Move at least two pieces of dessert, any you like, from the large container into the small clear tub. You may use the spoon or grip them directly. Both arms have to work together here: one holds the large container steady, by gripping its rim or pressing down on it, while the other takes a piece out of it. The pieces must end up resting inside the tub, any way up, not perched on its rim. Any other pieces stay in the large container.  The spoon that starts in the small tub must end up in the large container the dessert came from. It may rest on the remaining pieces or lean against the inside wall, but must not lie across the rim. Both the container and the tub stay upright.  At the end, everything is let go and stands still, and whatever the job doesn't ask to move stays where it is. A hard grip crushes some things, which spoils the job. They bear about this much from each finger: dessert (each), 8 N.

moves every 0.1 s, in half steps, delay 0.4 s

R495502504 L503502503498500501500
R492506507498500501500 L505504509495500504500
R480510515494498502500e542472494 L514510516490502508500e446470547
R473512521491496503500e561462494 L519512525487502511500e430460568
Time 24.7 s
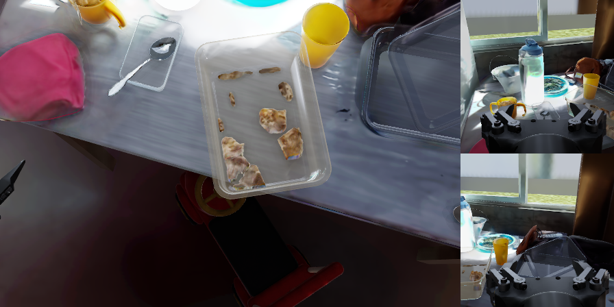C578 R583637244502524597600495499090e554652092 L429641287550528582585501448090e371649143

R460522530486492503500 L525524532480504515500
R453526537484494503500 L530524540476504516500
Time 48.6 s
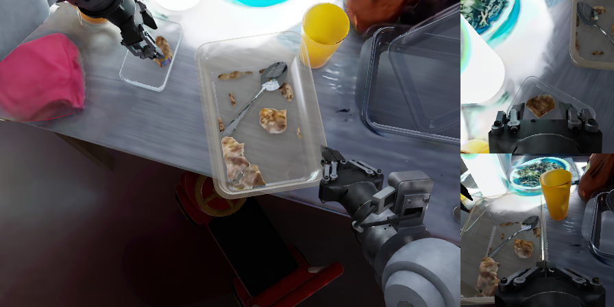C578 R536683295479570568598515515002e606616172 L469690343527596508526501404057e420575263

L568484456500512500495
L559494457500510500500
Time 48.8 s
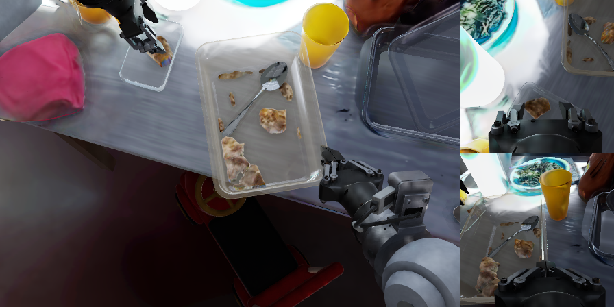C578 R536683295479570568598515515002e606616172 L471682342527596507525500403056e419570262

L559502457500510500500
L566506457500510500500
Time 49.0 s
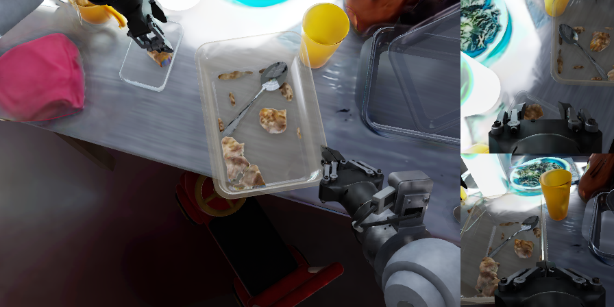C578 R536683295479570568598515515002e606616172 L476677338527596507522501402053e420565261

L565510455498510501500
L561516456498512501500
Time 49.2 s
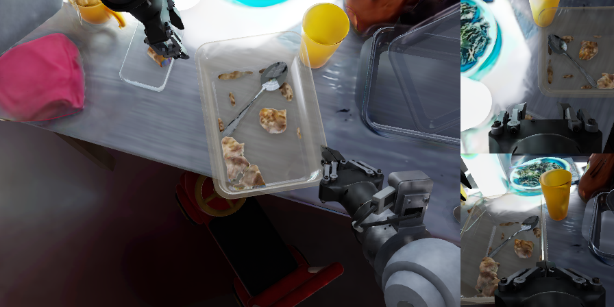C578 R536683295479570568598515515002e606616172 L483675334527596506518501402050e422563260

L560522459500510500500
L559528457500510500500
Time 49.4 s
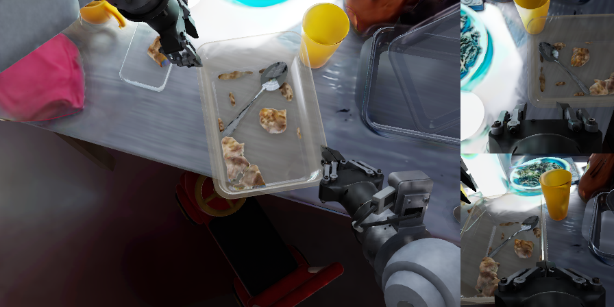C578 R536683295479570568598515515002e606616172 L489675330527596505515501401049e424562260

L559532457498510501500
L554534461498510501500
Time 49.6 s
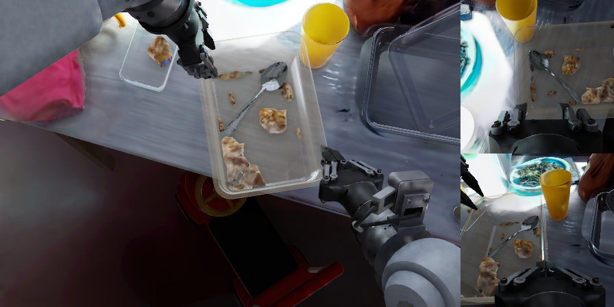C578 R536683295479570568598515515002e606616172 L495676326527596504512501401049e426562260

L546532468500508500500
L533522479
